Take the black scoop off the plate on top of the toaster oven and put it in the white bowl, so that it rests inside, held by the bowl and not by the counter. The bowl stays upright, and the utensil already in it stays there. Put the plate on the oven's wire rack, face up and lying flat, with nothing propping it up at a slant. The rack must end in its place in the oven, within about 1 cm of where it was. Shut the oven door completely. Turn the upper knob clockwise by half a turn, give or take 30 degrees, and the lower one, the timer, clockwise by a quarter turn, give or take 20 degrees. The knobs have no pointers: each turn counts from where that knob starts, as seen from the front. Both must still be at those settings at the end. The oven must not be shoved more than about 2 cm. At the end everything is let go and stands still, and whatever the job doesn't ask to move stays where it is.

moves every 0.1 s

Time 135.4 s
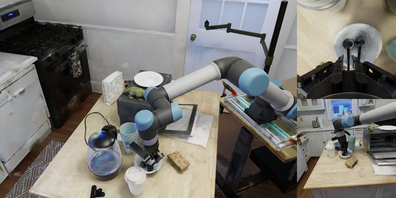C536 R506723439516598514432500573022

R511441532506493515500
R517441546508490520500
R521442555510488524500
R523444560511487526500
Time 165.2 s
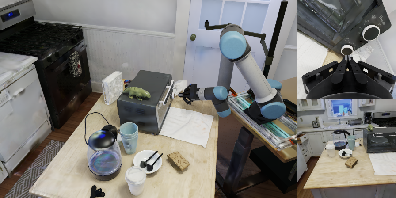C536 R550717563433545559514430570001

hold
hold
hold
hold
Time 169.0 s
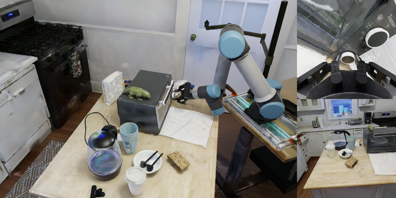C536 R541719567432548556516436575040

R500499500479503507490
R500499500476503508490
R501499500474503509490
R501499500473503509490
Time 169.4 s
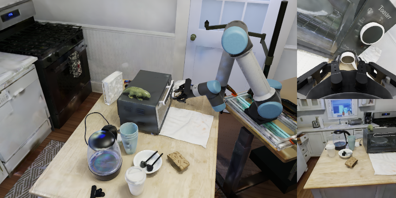C536 R541719567431553549521449584040

R501499500472504509490
R501499500472504509490
R501499500472504509490
R501499500471504509490
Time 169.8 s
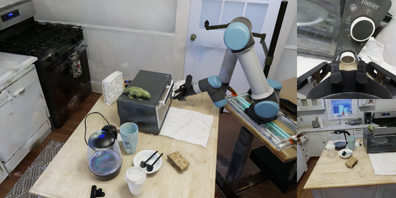C536 R541719567427558537527474593040

R501499500471504509490
R501499500471504509490
R501499500471504509490
R501499500471504509490
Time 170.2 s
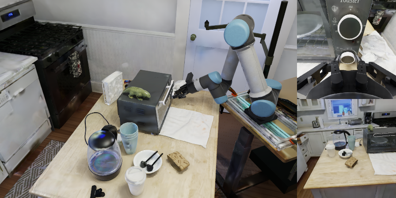C536 R541719567424560526532499595040

R501499500471504509490
R501499500472504509490
R501499500472504509490
R501499500472504509490
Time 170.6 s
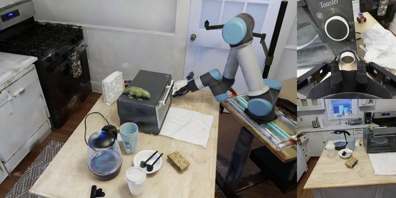C536 R541719567420558514534524591040

R501499500472504510490
R501499500471504510490
R501499500471504510490
R501499500471504509490
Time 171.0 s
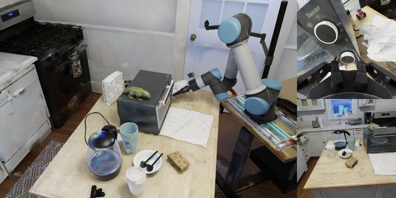C536 R541719567416554504534547581040

R501499500474504508490
R500499500477503508490
R500499500481503506490
R500499500485502505490
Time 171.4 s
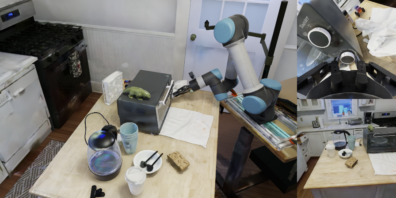C536 R541719567413548496532565569040

R500499500490501504518
R500499500494501502518
R500499500497500502518
R500499500499500501518
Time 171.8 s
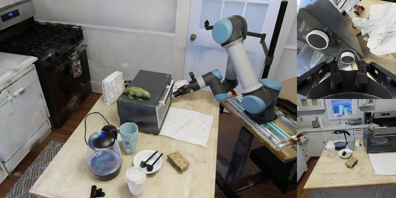C536 R541719568411546494531570564050

R500498500499500501515
R500499500
hold
hold
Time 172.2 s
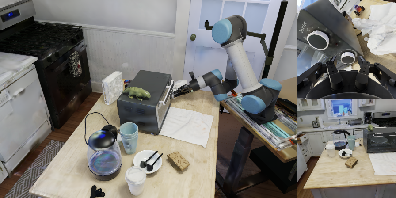C536 R541719568411545493531570564058

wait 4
R505496500
R510493500
R516483500502503502500
R520475500503506505500
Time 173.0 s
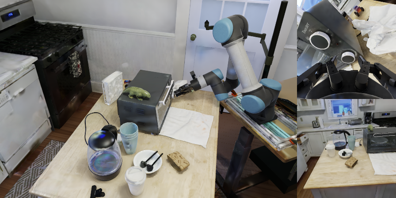C536 R543717568411545494531570564058

R516467498505511510500
R511462496507516515500
R505458495509520518500
R501457493510522520500
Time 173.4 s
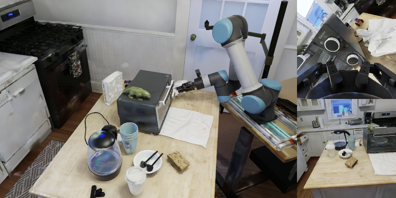C536 R546709567407536507532570564058

R499456492510523522500
R499456492510524523500
R499466493507518518500
R500476495505512513500
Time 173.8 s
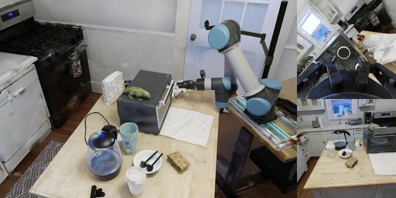C536 R545699566405518527532569565058

R500486496502507507500
R500493498501503504500
R500497499
hold
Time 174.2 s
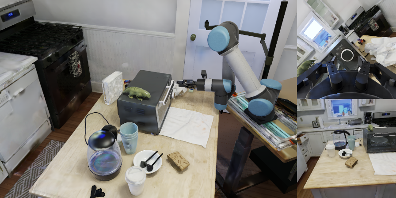C536 R545696566406513531531570564058

hold
hold
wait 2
R497501501
R494501502
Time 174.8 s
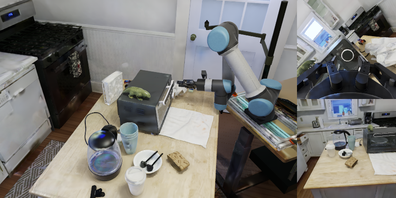C536 R545696565406513531531570564058

R489502503
R485502505
R483502505
R483502506
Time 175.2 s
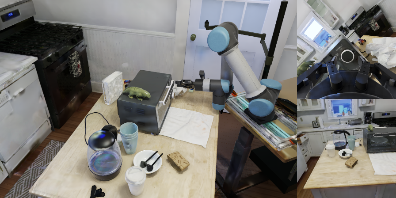C536 R542697566406513531531570564058

R484501505
R486501505
R489500504
R491500503
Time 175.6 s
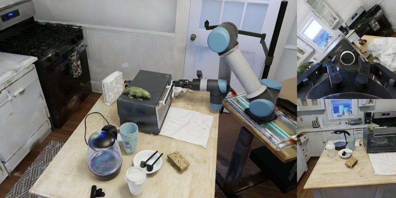C536 R539697568406513531531570564058

R494500502
R496500501
R498499501500500500460
R499499501500500500460
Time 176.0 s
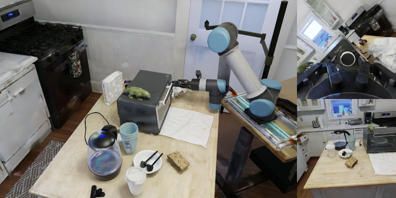C536 R538698568406513531531570564058

R500500501500500500460
hold
R500499500500500500460
R500499500500500500460
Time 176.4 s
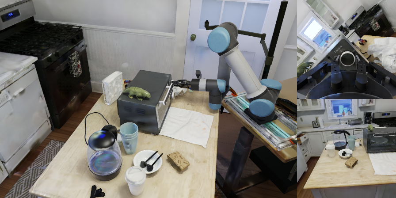C536 R538698568406513531531570564040

R500499500500500500460
R500499500500500500460
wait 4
R500499500495501501490
R500499500490502503490
R500499500480503506490
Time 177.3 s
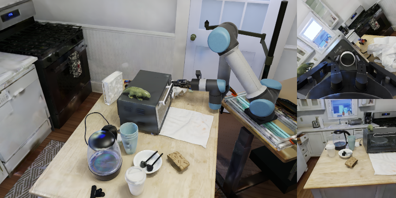C536 R538698568406513531531573562040

R500499500472504509490
R500499500461505513490
R500499500452507516490
R500499500440508520490
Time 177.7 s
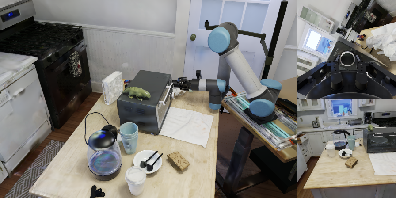C536 R538698568406513531526587541040

R500499500431510522490
R500499500424510525490
R500499500421511526490
R500500500418511527490
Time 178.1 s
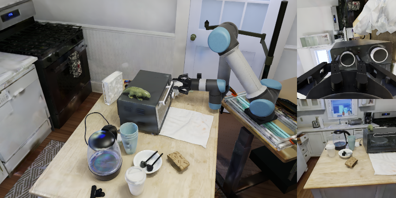C536 R537697568406513531506597476040

R500500500417511527490
R500500500417512527490
R500500500416512527490
R500500500415512527490
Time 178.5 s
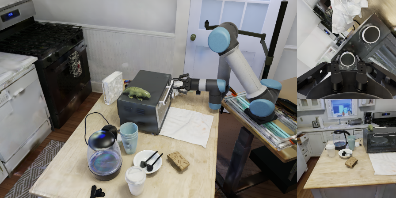C536 R538697568406513532482560422040

R500500500414512528490
R500500500413512528490
R500500500413512528490
R500500500419511526490
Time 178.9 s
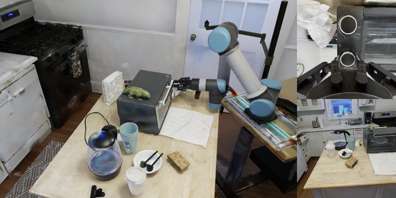C536 R538697568406513532467493406040

R500500499425510524490
R500500499438508520490
R500500499451506516490
R500500499468504511518
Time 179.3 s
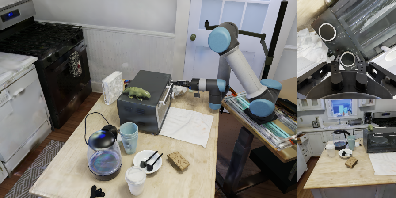C536 R538697568406513532467440427040

R500500499481502506518
R500500499490501503518
R500500499495500502518
R500500499498500501515
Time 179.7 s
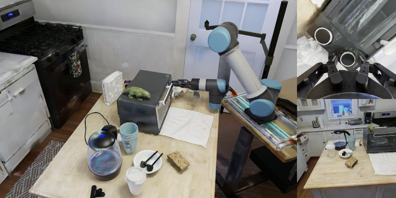C536 R538697568406513532468431435057

hold
hold
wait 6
R504498499
R508495497
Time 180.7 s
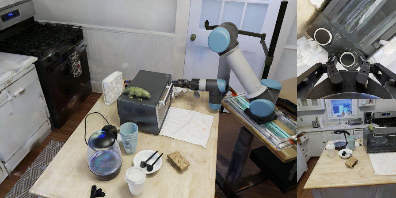C536 R538697568406513531469430436058

R516489495
R524483493
R535474489
R544468487
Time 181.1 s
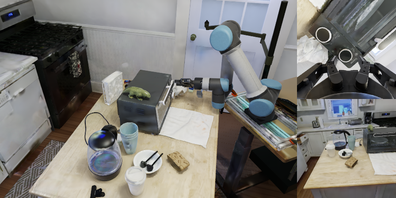C536 R543694566406513531469430436058

R536473489
R527480492
R516488495
R509493498
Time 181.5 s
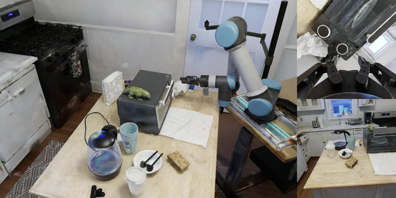C536 R550689564406513531469430436058

R505496500
R503497500
R502498501
hold
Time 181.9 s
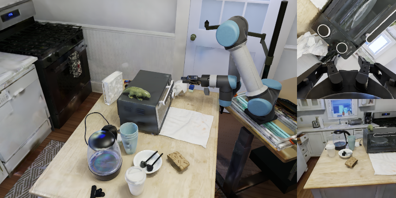C536 R551688564406513531469430436058

hold
hold
hold
hold
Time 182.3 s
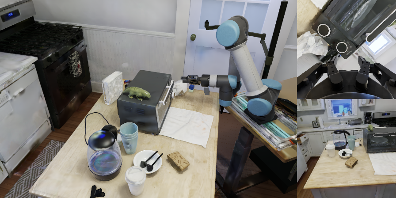C536 R551688564406513532469430436058

hold
hold
hold
hold
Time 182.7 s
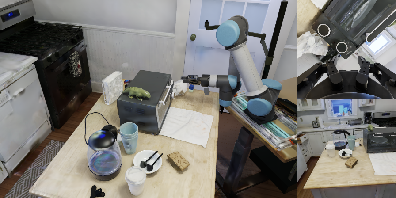C536 R551688564406513532469430436058

hold
hold
hold
hold
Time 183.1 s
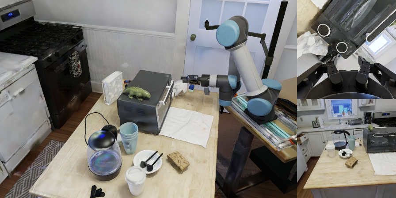C536 R551688564406513532469430436058

done
